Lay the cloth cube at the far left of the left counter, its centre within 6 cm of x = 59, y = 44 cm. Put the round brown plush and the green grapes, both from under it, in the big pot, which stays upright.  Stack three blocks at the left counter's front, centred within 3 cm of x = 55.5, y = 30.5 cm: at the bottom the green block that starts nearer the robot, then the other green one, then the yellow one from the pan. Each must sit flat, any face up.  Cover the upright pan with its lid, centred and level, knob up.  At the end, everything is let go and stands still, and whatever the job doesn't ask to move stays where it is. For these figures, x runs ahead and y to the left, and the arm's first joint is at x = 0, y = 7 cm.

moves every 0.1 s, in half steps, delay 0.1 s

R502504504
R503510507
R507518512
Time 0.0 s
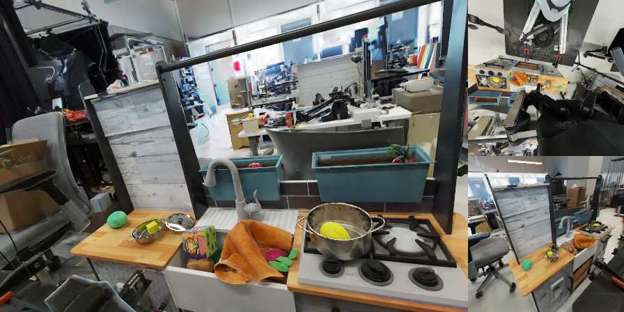C518 R415464316489598514402487515089e375411197

R508524517
R515542529499502497500
R518556538
R523572546498502496500
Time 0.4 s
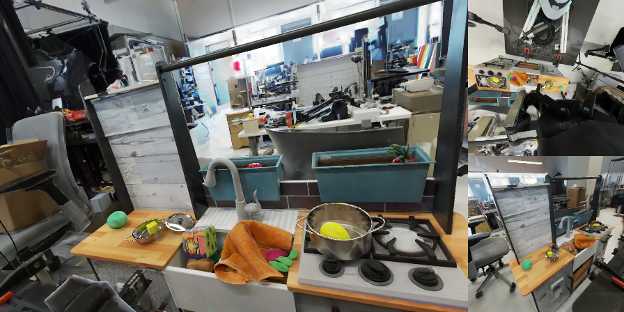C518 R416467318490599514402488515089e376409199

R527582551
R526578548496500495500
R528578549496500495500
R527578551496500495500
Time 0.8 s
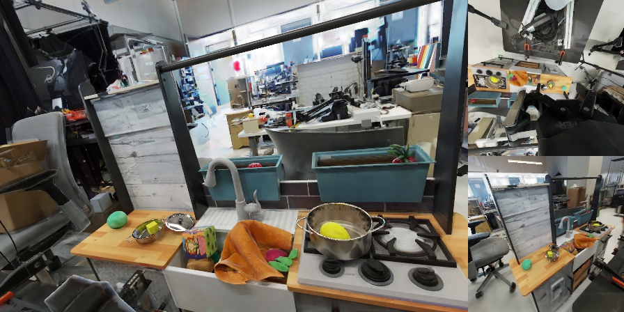C518 R419477326491599513402488517089e378405206

R528580552497500493500
R523564541497498493500
R523566541496498495500
R523568546497498493500
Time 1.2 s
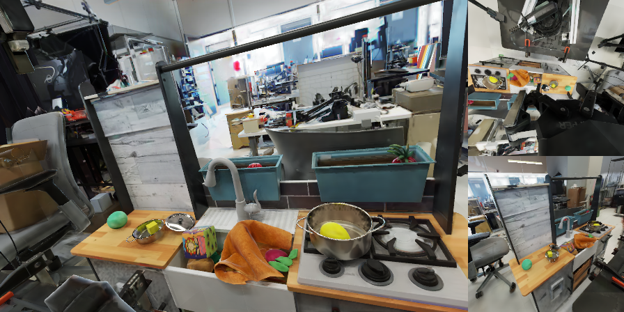C518 R422488333492599512402490519089e381400216

R525574552497498493500
R522564543497498493500
R521568545496498495500
R523568549496498495500
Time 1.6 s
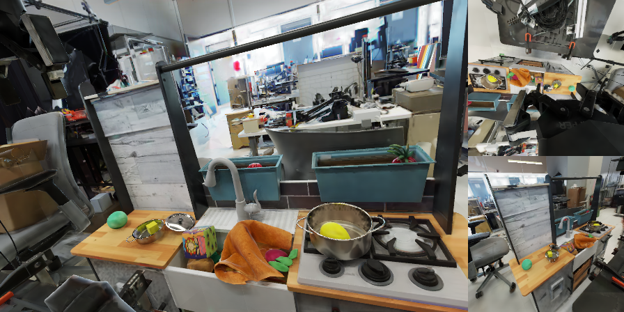C518 R425498339494599511402492520089e385396226

R526572555496498495500
R523558549496498495500
R524562554496498495500
R525564557496498495500
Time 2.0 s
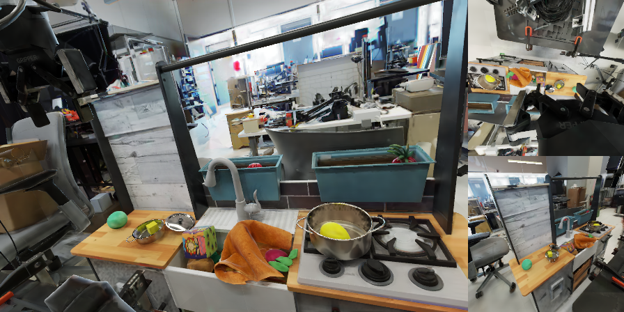C518 R428508345495599510402493520089e389394238

R526572562496500495500
R523560553
R523564556
R524566559498500496500
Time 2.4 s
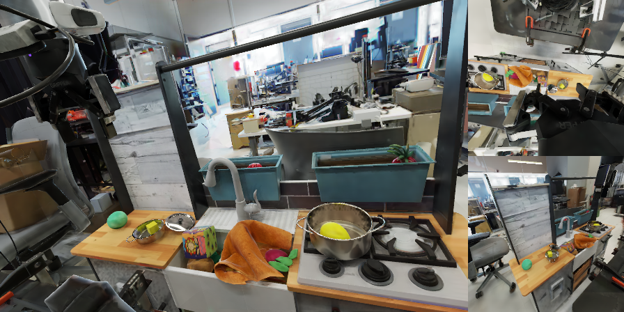C518 R432518351497600508402495521089e393394251

R525572564498500496500
R519560555
R519566555498502496500
R521568559
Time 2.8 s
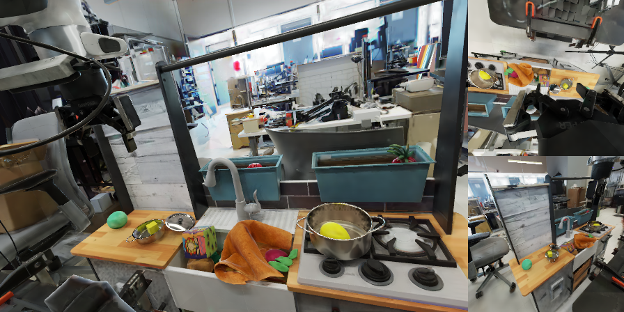C518 R435527358499600507402497521089e397397263

R522574565498504496500
R519562555
R518566557497504498500
R520570561498504496500
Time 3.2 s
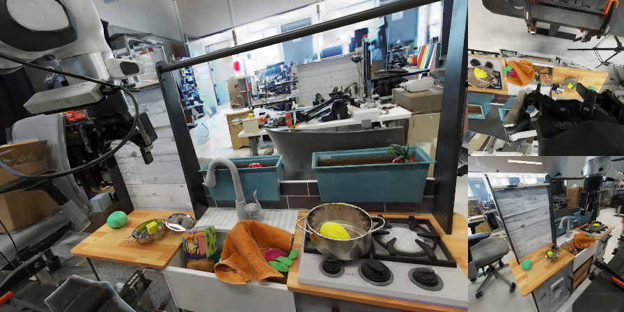C518 R439537364501600506402499521089e400401275

R522576565
R519564555
R519570555498504496500
R520572556498504496500
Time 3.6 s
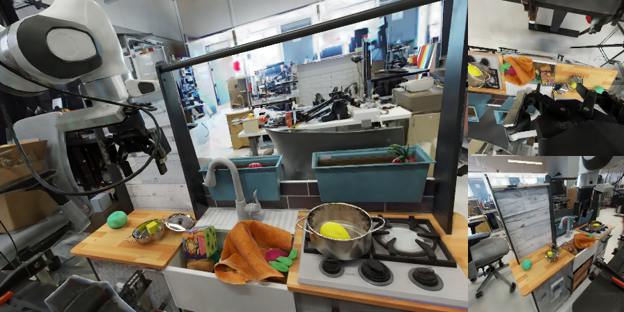C518 R442546371502600505402501522089e403407286

R522578562498504496500
R518566553
R521572552498502496500
R521576552498504496500
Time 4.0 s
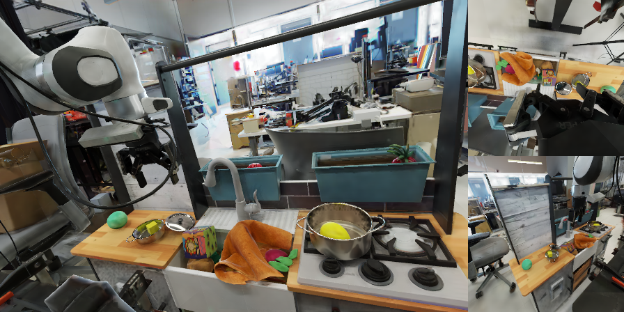C518 R444556377503600504403502523089e406414296

R522584555498504496500
R519572548
R518578545
R516580544
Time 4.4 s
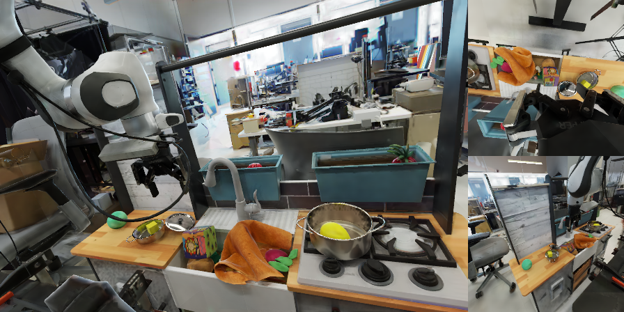C518 R447567383504600502403503524089e408423304

R518582543
R515576539
R512568532
R510558525
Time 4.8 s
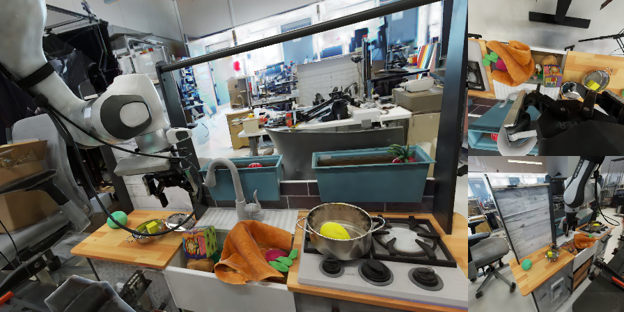C518 R449578387505600502403505523089e410431310

R507546519
R505538515
R504530512
R504526512
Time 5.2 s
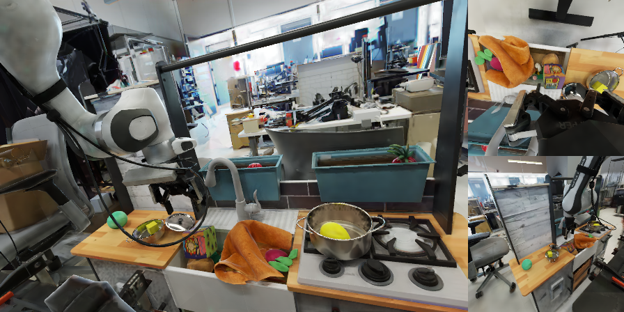C518 R450585389506600502403505523089e411437314

R502524511
R503524509
R502524508
R500520507
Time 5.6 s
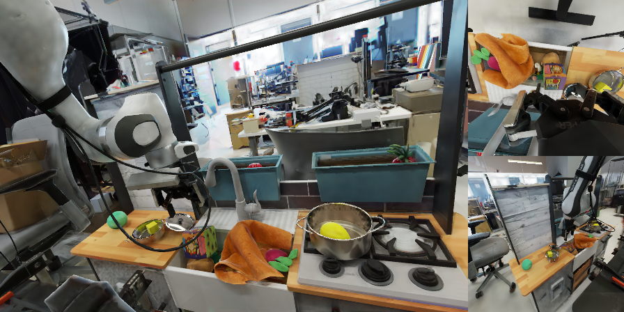C518 R451588389506600502403505523089e412440315

R500514507
R498508506
R498504506
R499502504
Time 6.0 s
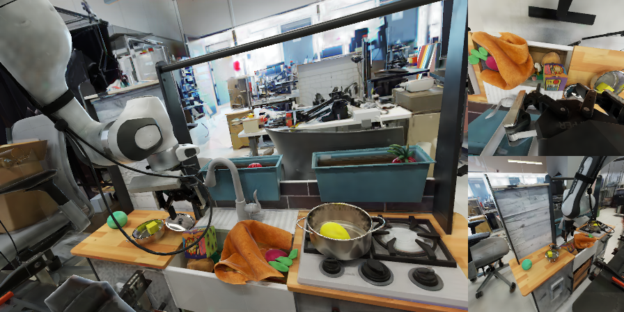C518 R451589390506600502403505523089e412442315

R499504504
R499504504
R499504502
hold
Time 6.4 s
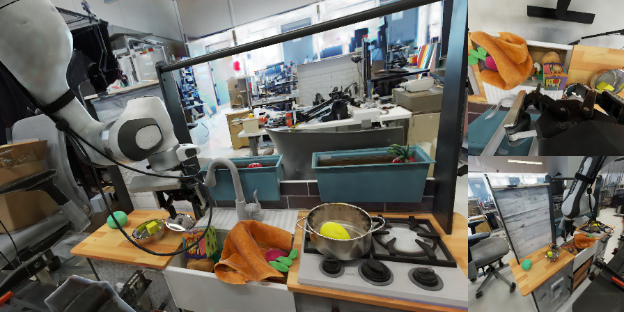C518 R451589390505600502403505524089e413442315

hold
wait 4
R501510506497500498500
R501520510494502498500
R502540516492502497500
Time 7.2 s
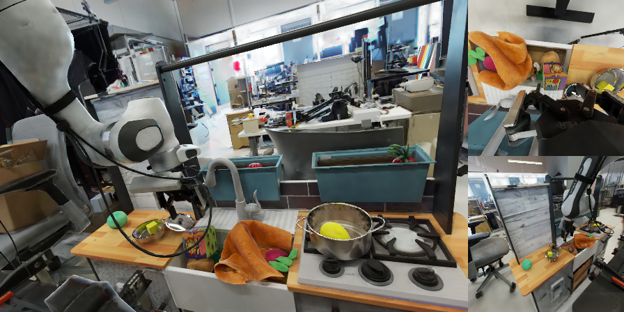C518 R451590391505600503403504525089e413443316

R502556516489502498500
R501564513491502496500
R505562508492500497500
R507554504492500497500
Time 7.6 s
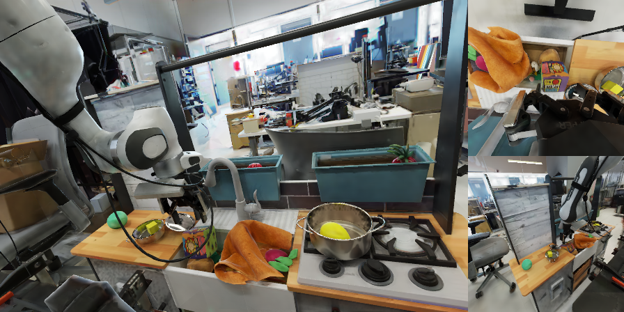C518 R450597393505600501404504527089e413449318

R508534503493498496500
R509524501495498497500
R508518498495498497500
R508518498495500497500
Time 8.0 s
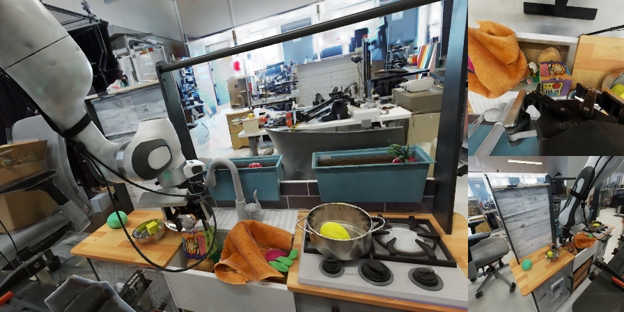C518 R450603394505600500404504526089e414455320

R508518495495500497500
R508520495
R508520495
R508518495
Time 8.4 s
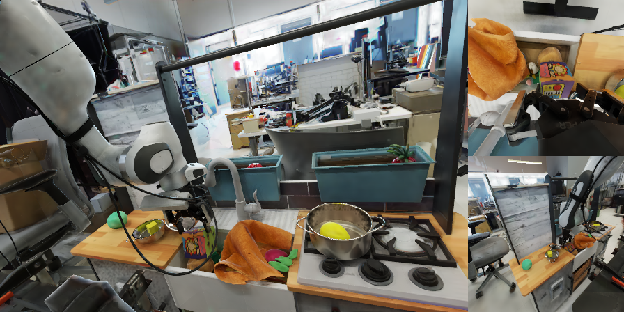C518 R451606394505600500404505527089e414457321

R508512495
R508506495
R507502497
R507500497
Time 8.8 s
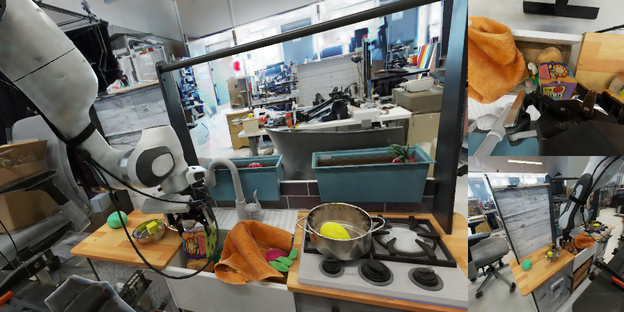C518 R451608394505600500404505527089e414459321

R505498496
R501500496
R498500496
R498500496
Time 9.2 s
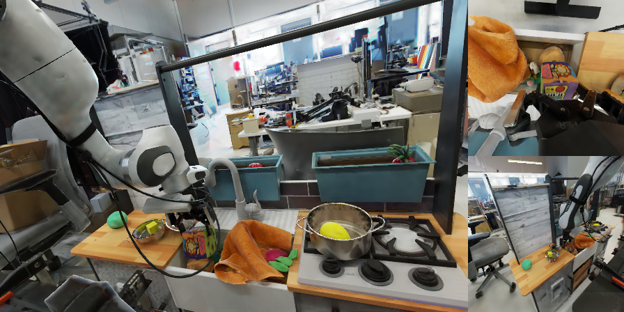C518 R452608394506600499404506527089e414459321

hold
hold
hold
hold
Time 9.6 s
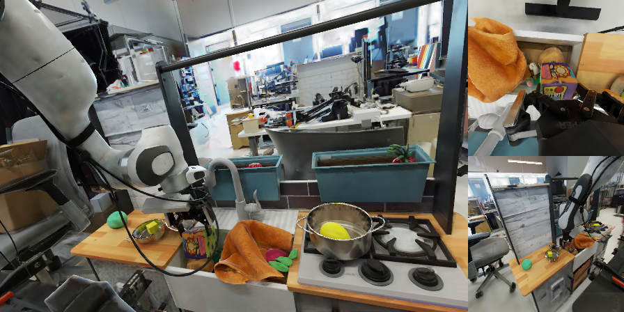C518 R451608393506600498404507526089e413460321

R500500500500500500460
R500498500500498500460
R500498500500498500460
R500498500500498500460
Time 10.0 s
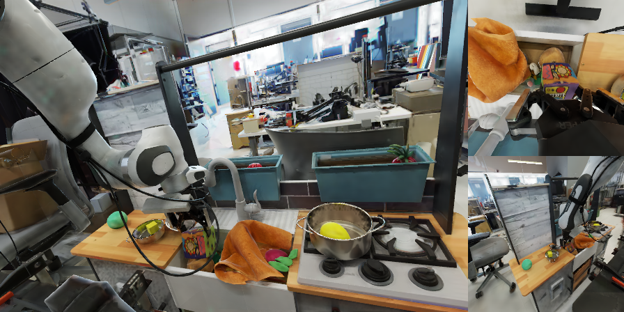C518 R452608393506600498404507526072e413460321

R498500499500498500460
R498500499500498500460
R498492499500498500460
R498482499
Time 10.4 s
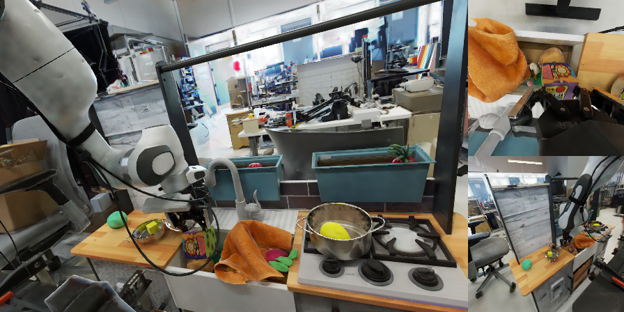C518 R452608393506600498404507526067e413459321

R498462496
R498440496
R497408493
R495382490
R492354480
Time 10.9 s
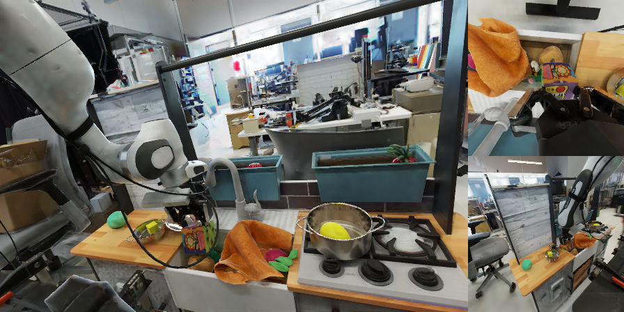C518 R452602395507600499404507526067e413455320

R488336471
R485324464
R481318459
R481366459
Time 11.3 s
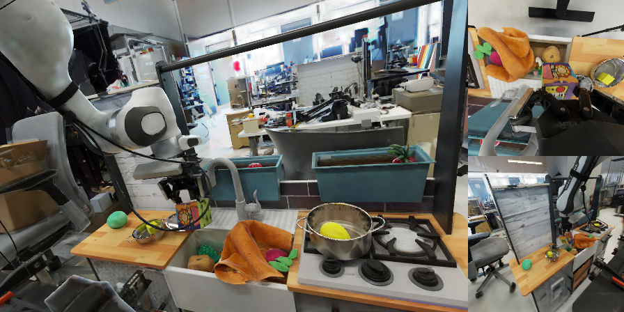C518 R453581396507600499404507526067e411441316

R459376464
R440382471
R418406480502498501490
R404424490504498501490
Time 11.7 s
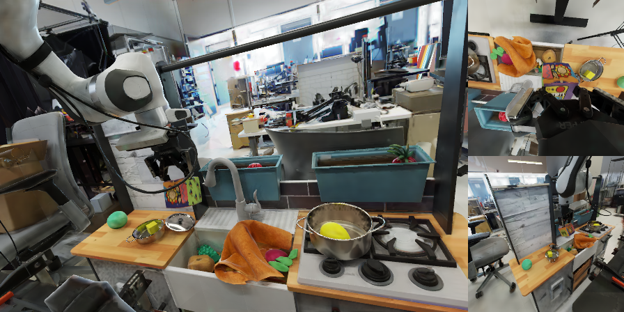C518 R448563395506600499404506526067e407428309

R398444491507498500490
R422464487506498499490
R423478493508498498490
R423486500510498499490
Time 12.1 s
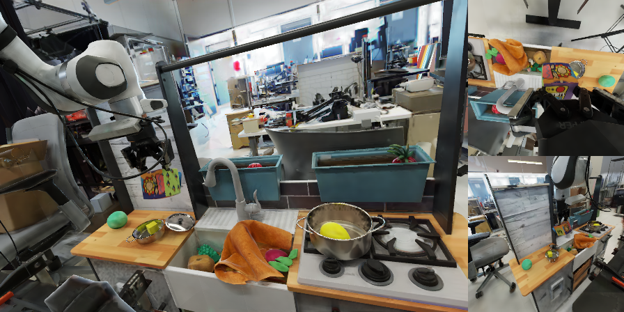C518 R435556396506600501403505524066e401422305

R415490506513498499490
R427490505513498499490
R424488507513496499490
R420488510513496499490
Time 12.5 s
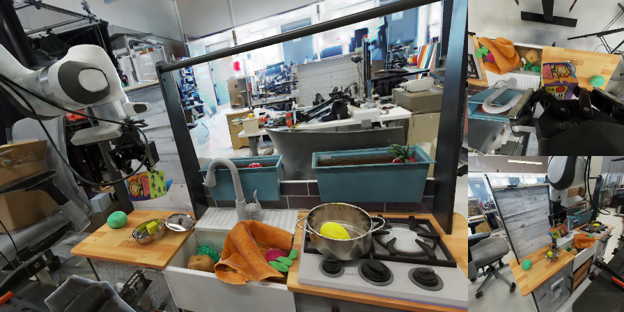C518 R423556398506600504403504523066e397420305

R411486511513496499490
R426486507512498500490
R424486507512498500490
R421486511513498499490
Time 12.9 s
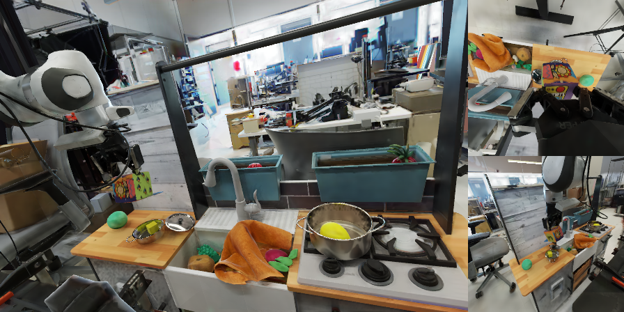C518 R411556401505600508402504521066e393420305

R413488512514498500490
R427488510513498499490
R424488507512498500490
R421490511512498500490
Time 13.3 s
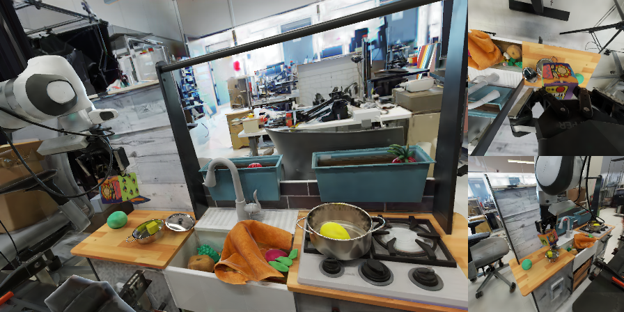C518 R400556404505599512402503520066e388420305

R415490514514496500490
R430492512512498500490
R426494511512498500490
R424496515513498502490
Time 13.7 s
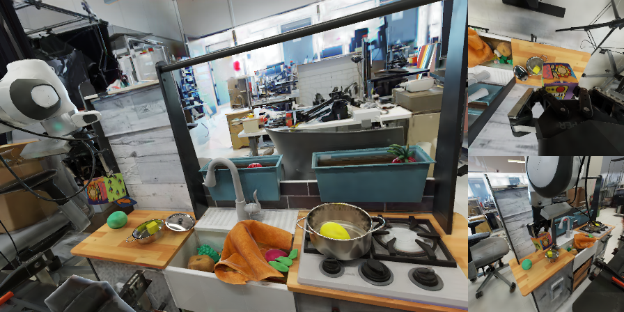C518 R388556406505599516402502518066e384420305

R418498520514496500490
R431500517513498499490
R429506518513498499490
R431508522513498499490
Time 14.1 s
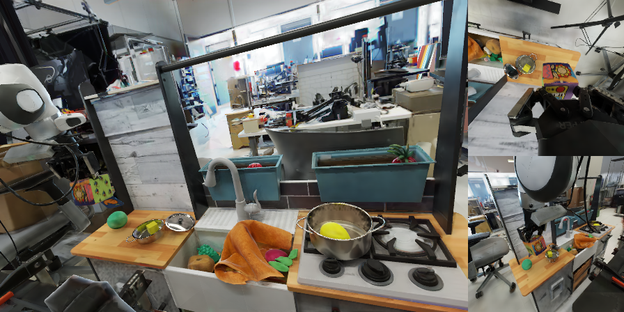C518 R376555408504598520401501516066e379420305

R430510526513498499490
R435510527512498500490
R450518525513498499490
R467524521513498499490
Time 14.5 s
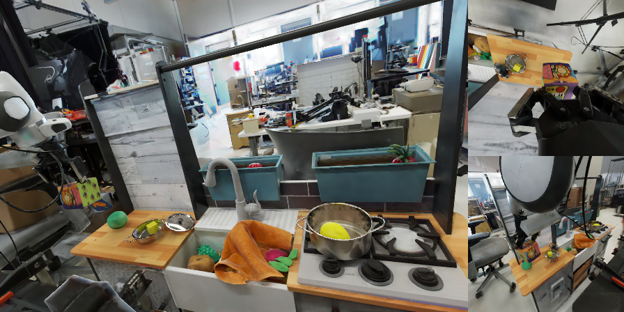C518 R365557409504597523401500515066e374422305

R481526518511500498490
R486526517510500499490
R489520517510500499490
R489516517510500499490
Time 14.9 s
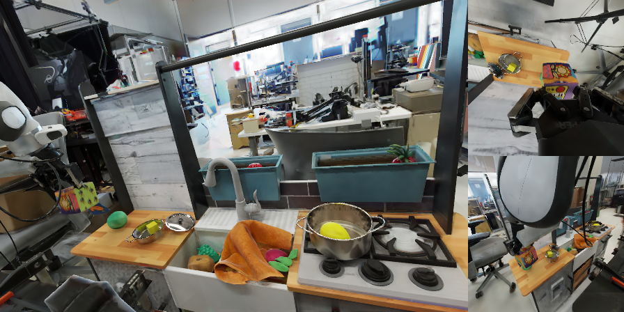C518 R361561410504596526401500514066e371425307

R489512517510500499490
R487512516508500498490
R488512514507500500490
R491506513507500500490
